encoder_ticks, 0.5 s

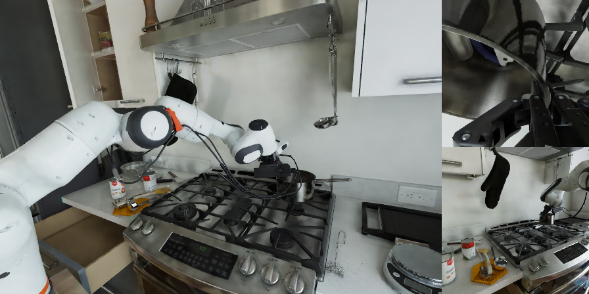R joints -2 57 -14 -65 43 152 -59, 882 -163 149, 58 5 -81, -29 95 -15, 8. Camera -3 -559 546, 75 61 -24, 62 -78 -7
2023,2694,1892,1303,2537,3779,1374,8

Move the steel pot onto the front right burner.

1894,2503,2024,1045,2630,3773,1013,0
